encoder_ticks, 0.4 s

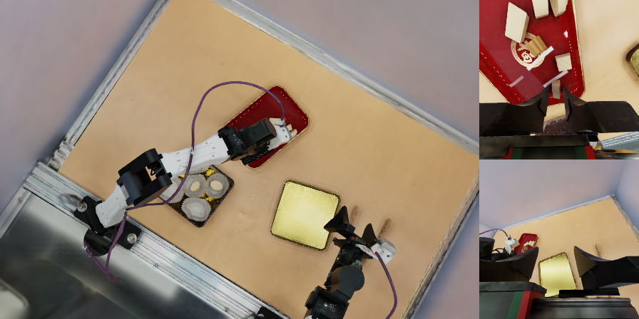R joints 2 58 35 12 -1 20, 361 -277 235, 98 6 -20, -2 -94 -34, 81. L joints -31 126 93 -36 0 2, 404 59 23, 31 -21 -93, -56 -83 0, 33. Camera 183 -42 1485, 12 8 -99, 52 -85 0
2068,2709,2447,2182,2032,2273,81,1690,3478,3109,1641,2052,2076,33

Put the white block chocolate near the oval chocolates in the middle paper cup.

2068,2709,2447,2182,2032,2273,81,1690,3478,3109,1641,2053,2076,5
